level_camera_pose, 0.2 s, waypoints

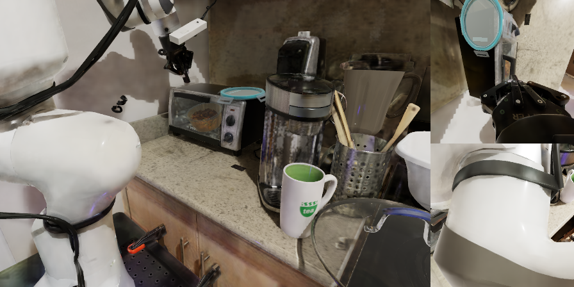R -107 131 900, 25 93 26, -59 36 -72, 0. Camera 410, -1 39 92, 100 1 0
R473533475525593526441536428000

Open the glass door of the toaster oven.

R471538482521595523439531427000
